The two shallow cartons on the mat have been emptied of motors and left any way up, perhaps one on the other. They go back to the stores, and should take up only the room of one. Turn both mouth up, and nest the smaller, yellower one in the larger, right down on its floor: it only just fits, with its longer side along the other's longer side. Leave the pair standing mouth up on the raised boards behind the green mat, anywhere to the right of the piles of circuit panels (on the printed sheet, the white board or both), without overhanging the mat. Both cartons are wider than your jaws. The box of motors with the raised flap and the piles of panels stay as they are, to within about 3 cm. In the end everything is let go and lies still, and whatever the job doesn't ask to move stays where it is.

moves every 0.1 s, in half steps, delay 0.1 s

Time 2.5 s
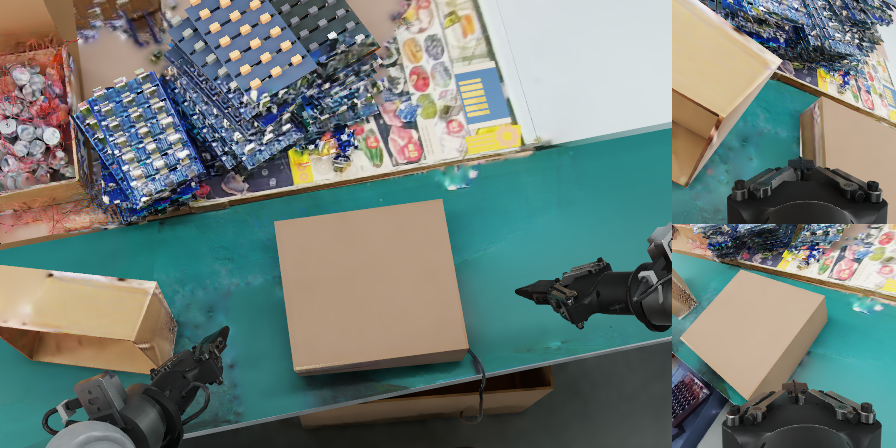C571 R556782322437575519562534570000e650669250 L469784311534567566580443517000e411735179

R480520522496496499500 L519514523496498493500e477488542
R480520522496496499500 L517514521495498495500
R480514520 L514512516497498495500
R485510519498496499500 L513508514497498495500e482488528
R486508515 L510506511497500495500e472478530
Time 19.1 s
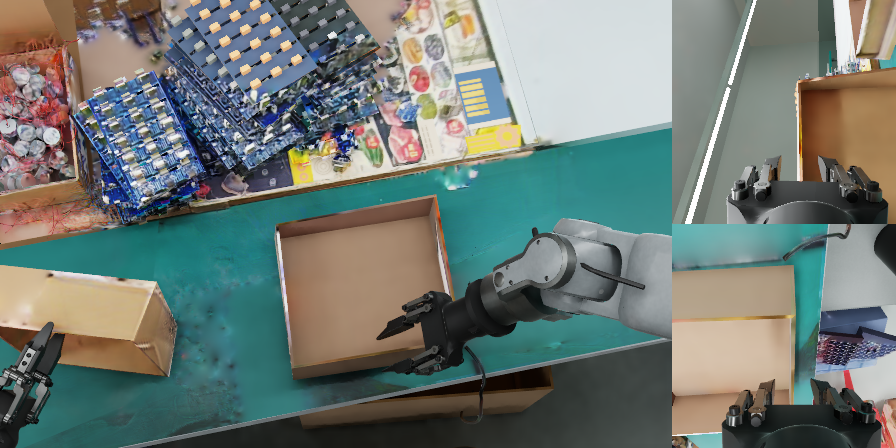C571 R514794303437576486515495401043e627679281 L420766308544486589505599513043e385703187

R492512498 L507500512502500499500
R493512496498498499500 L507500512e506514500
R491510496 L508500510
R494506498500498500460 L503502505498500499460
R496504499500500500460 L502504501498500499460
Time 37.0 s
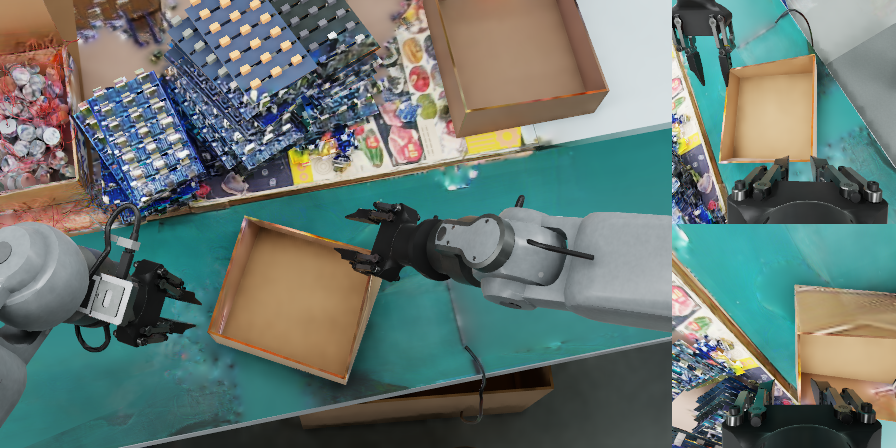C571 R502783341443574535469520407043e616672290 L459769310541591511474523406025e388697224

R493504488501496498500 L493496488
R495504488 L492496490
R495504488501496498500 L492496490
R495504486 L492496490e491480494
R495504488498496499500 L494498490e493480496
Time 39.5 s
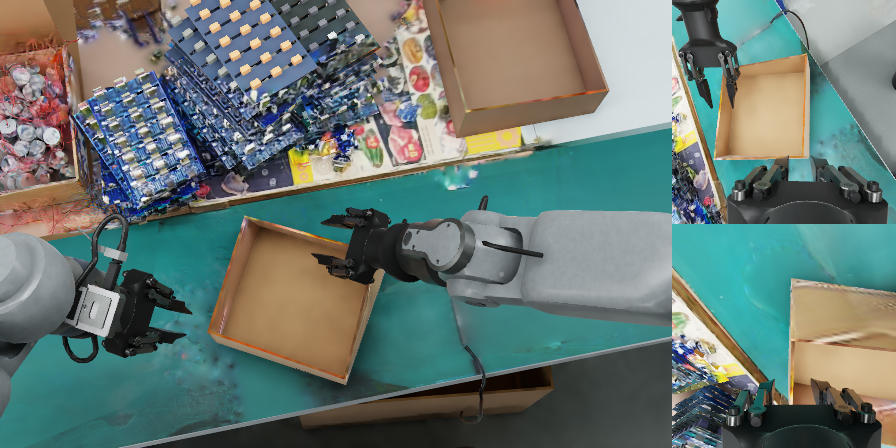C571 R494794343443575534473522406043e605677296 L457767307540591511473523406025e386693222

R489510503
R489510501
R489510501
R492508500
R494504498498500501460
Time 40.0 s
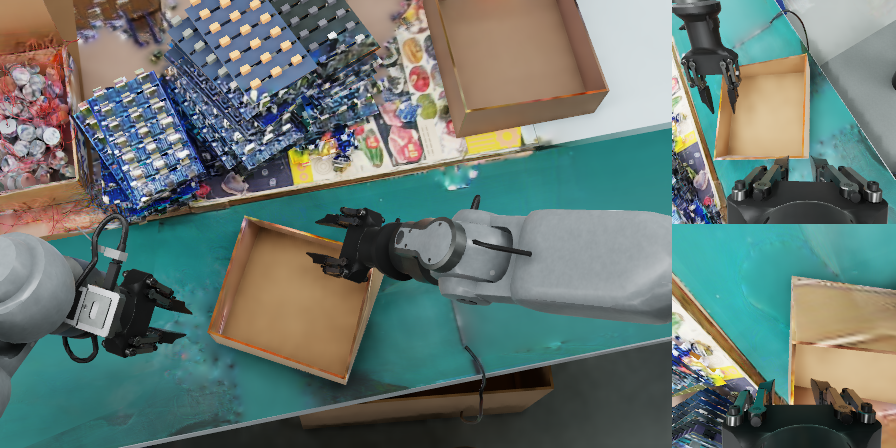C571 R492796344443575534473522406043e602679296 L457767307540591511473523406025e386693222

R496500499498500501460
R498498501500500500467
R496500499500500500486
R497500497
hold
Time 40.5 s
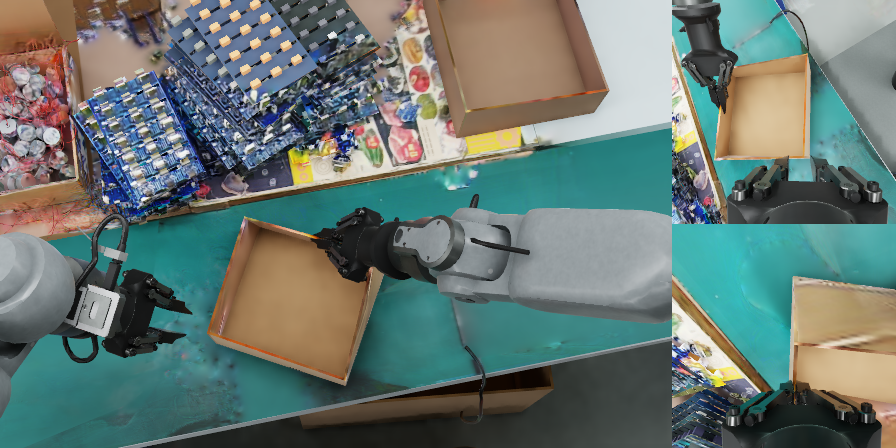C571 R492796344443575533473521406004e603678296 L457767307540591511473523406025e386693222

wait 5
R510460503500502500496
R519420505500504500496
R541414519503508503496
R558438525503512503496
R573460523500516500496
R550476515500510500496
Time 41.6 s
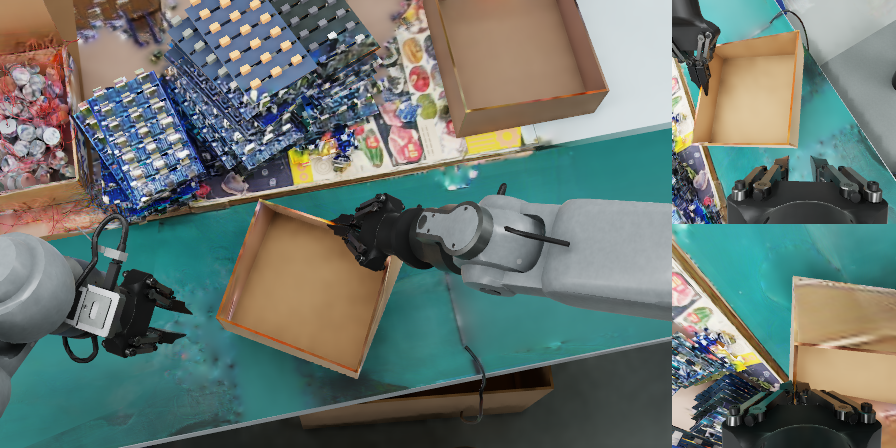C571 R501782345445575537467520408004e612671292 L457767307540591511473523406025e386693222

R551480517502510501496
R566484517502512499496
R581482523501516498496
R558486517500512500496
R556486516500512500496
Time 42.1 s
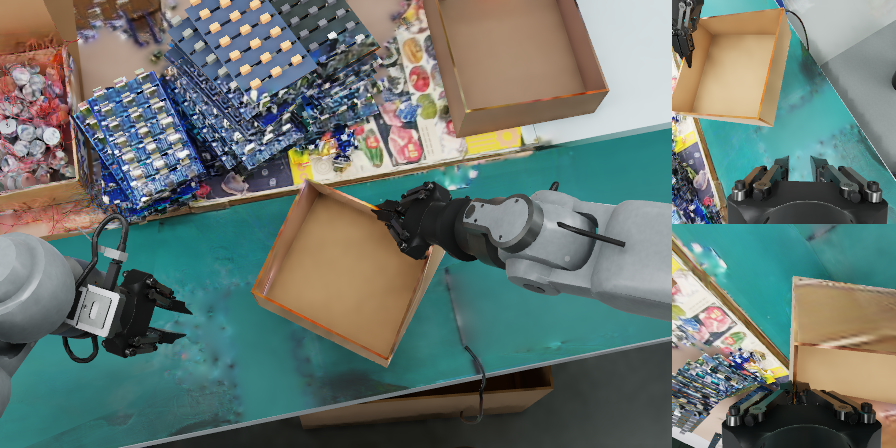C571 R513778349448575541459521411004e621668286 L457767307540591511473523406025e386693222

R566484515500514500496e534480472
R581480523502516501496e542480465
R558484517502512501496
R557486519500512500496
R565484519500514500496
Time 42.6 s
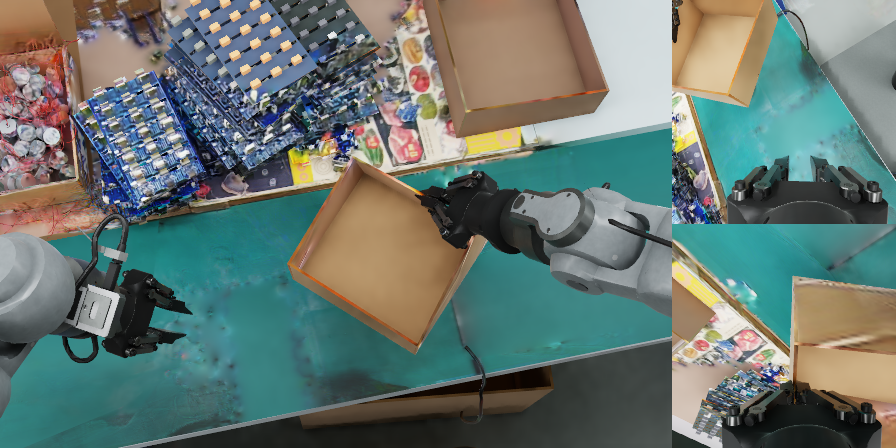C571 R527775352453575546450521416004e629665280 L457767307540591511473523406025e386693222

R578482526502516499496
R555488518501512498496
R554488524500512500496
R562484531502516501496
R579484539502520501496
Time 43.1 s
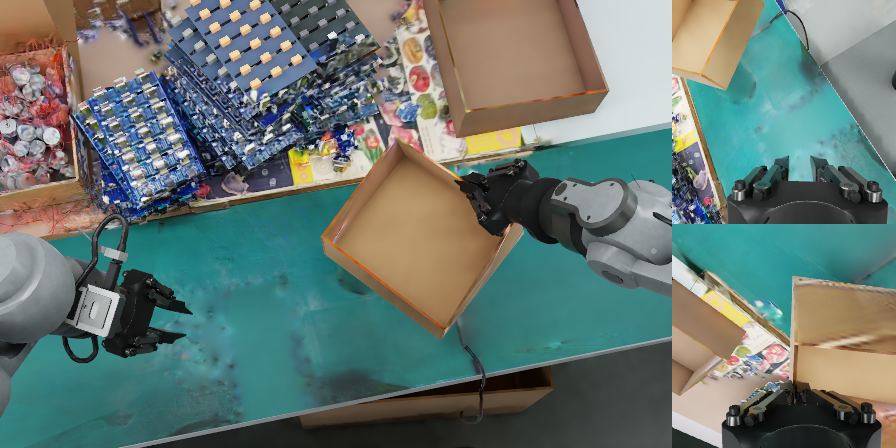C571 R542771357459575552440521422004e636664273 L457767307540591511473523406025e386693222

R555490529500514500496
R551490534500514500496
R555488541500516500496
R567484552502520499496
R548486539502514499496
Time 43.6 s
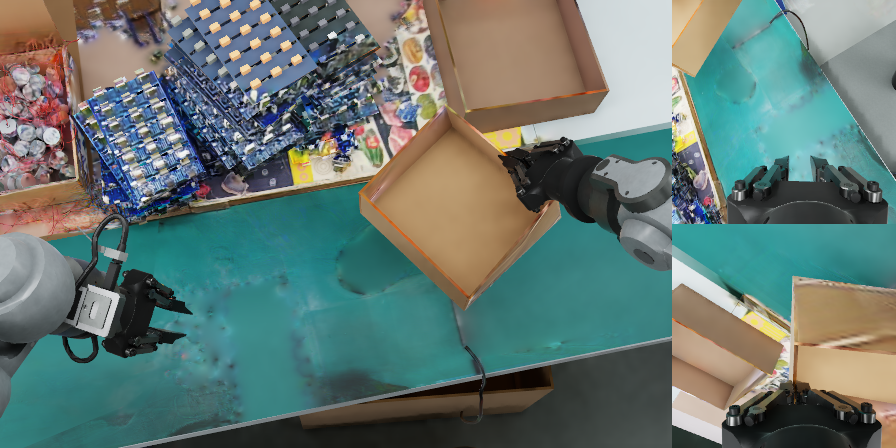C571 R555769366466575557430521431004e639664270 L457767307540591510473523406025e386693222

R543488542502514501496
R546490553502518501496
R555490566502520499496
R534494544501512498496
R531494547500512500496
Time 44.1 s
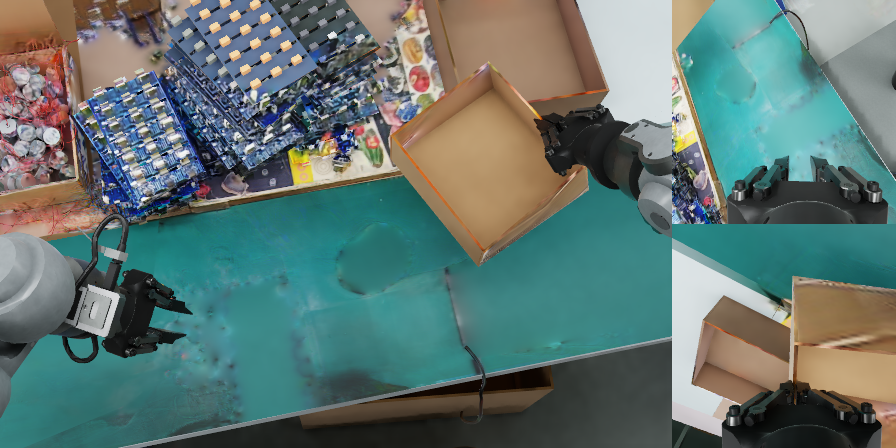C571 R566767377474575561422521441004e638664271 L457767307540591510473523406025e386693222

R534496558500516500496
R542496571502520499496
R526498550502512499496
R520500551501512498496
R523500564500516500496
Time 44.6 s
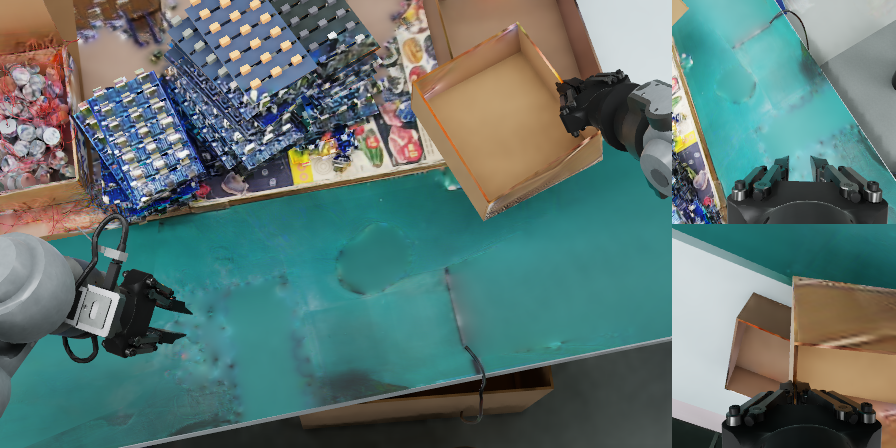C571 R573767389482575564415521451004e633664276 L457767307540591510473523406025e386693222

R524496576502518499496
R518498552502512499496
R516500552500512500496
R521502563500514500496e453500537
R520498575502516499496e445502544
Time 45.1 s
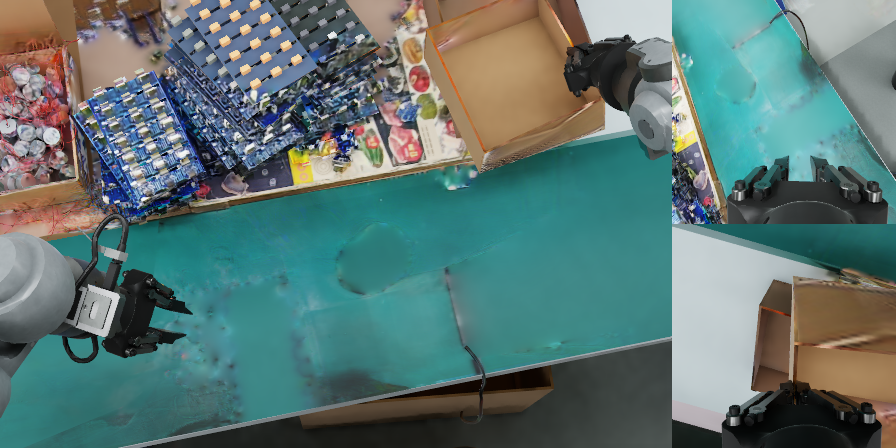C571 R577767403489575565410520462004e626666282 L457767307540591510473523406025e386693222

R513500555501510496496
R511502544501510498496
R512502540500510500496
R513500538501508498496
R510498534501506498496
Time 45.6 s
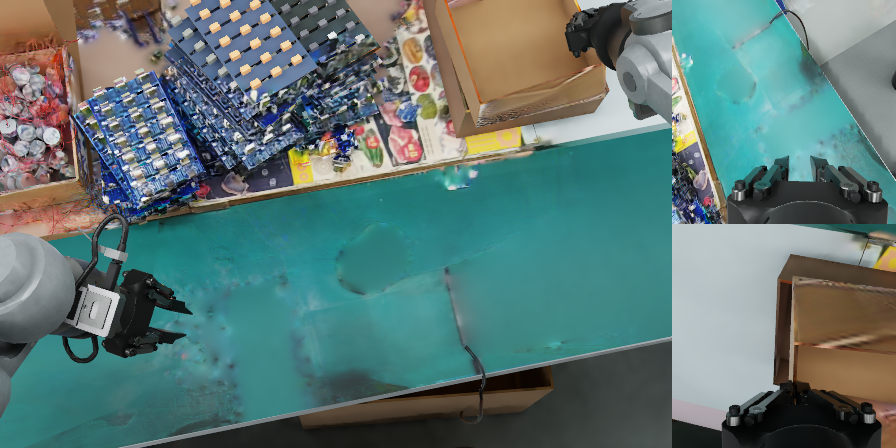C571 R581767416497575566407521471004e616667290 L457767307540591510473523406025e386693222

R506498526502506501496
R505498522
R506500518500504500496
R508498517
R504498516501504498496
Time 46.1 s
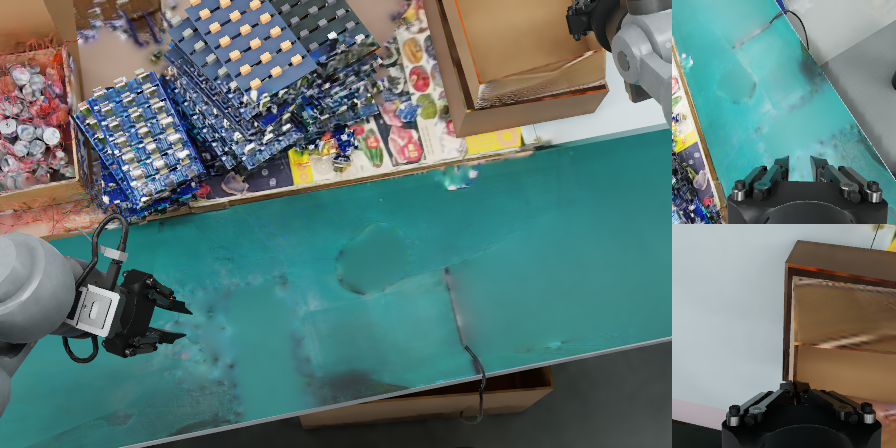C571 R582767420499575566406521475004e612669292 L457767307540591510473523406026e386693222

R506498516
R502500515500504500496
R504498509
R503498505
R503498503
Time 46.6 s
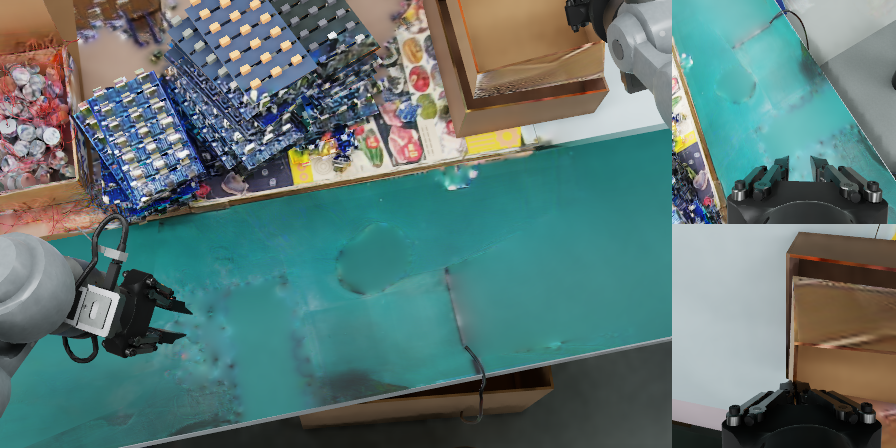C571 R583767423500575566405521477004e609670294 L457767307540591510473523406026e386693222

R503498503
R503498503
R503498503
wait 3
R499510502
R498520501501498502496
R496528499
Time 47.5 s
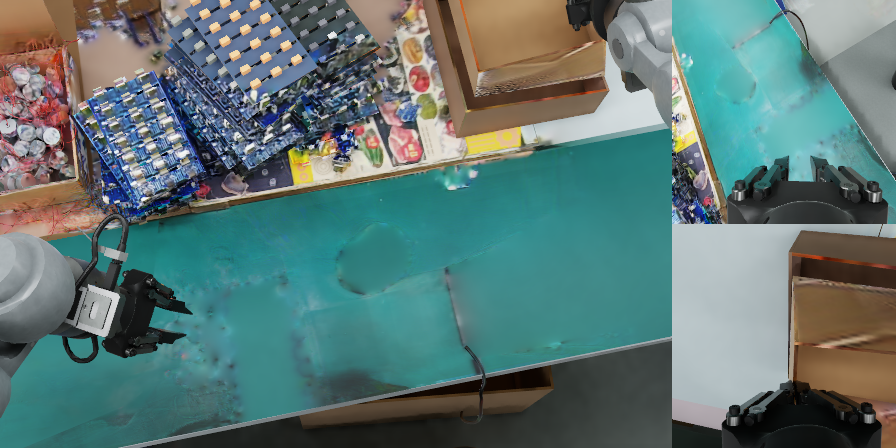C571 R583768423500575566405521477004e609671294 L457767307540591510473523406026e386693222

R501530498
R500534500
R498540499
R500546500
R501548498
